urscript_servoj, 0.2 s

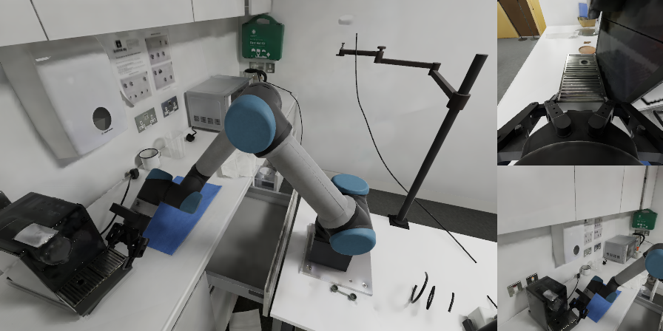R joints -174 -47 100 -163 -39 -65, 633 399 59, 12 80 -59, 99 -15 0, 77. Camera 112 657 707, 27 -77 -58, -94 -33 0
servoj([-3.0312, -0.8202, 1.7411, -2.8365, -0.6721, -1.1431])
rq_move(24)

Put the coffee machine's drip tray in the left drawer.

servoj([-3.0469, -0.8823, 1.8005, -2.7820, -0.6611, -1.2054])
rq_move(90)
